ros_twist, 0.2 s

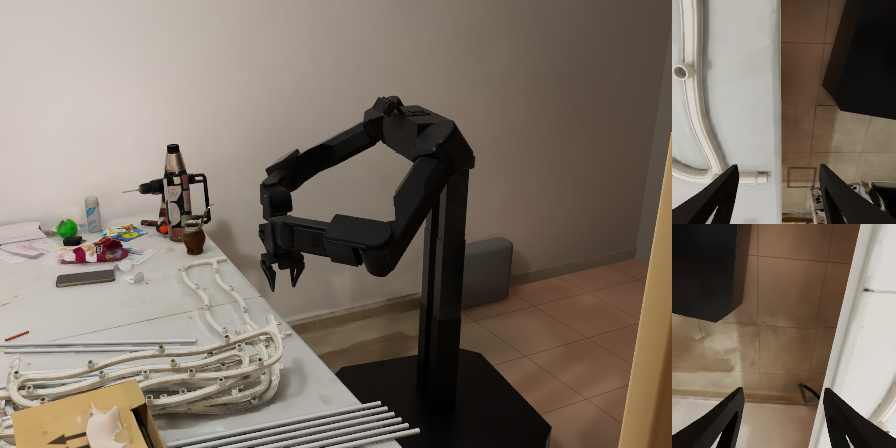R 514 -82 101, 1 -1 -100, 97 24 1, 56. L 553 151 101, 0 -1 -100, -99 -17 0, 58. Base. Camera 917 1849 910, -27 -90 -34, -96 29 0

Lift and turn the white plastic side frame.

right_twist: {linear: {x: 0.000, y: 0.000, z: 0.000}, angular: {x: 0.00, y: 0.00, z: 0.00}}
right_gripper: {position: 0.056}
left_twist: {linear: {x: 0.000, y: 0.000, z: 0.000}, angular: {x: 0.00, y: 0.00, z: 0.00}}
left_gripper: {position: 0.058}
cmd_vel: {linear: {x: 0.048, y: 0.012}, angular: {z: -0.03}}
